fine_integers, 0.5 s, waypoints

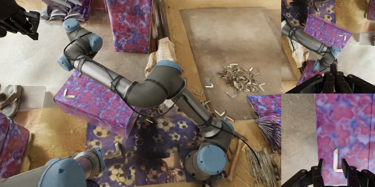R 597 261 236, -4 3 -100, -89 46 4, 45. L 320 250 734, 31 -4 -95, 6 100 -3, 0. Camera -84 -31 1069, 49 -3 -87, -7 -100 -1
59729,26078,23637,16207,-26709,-642,4537,31976,25008,73405,733,28280,-531,30

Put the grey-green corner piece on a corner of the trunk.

70819,2238,25381,14276,-27937,-571,4558,31989,25027,73394,731,28283,-514,44
